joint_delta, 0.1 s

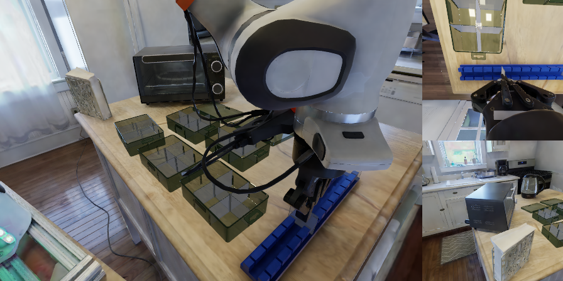R joints -75 30 15 -107 -10 136 54, 313 -557 54, 0 -1 -100, 95 -30 0, 2. Camera 9 -560 384, 71 45 -54, 52 -85 -4

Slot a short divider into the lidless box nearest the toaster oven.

R494473507505512468492498
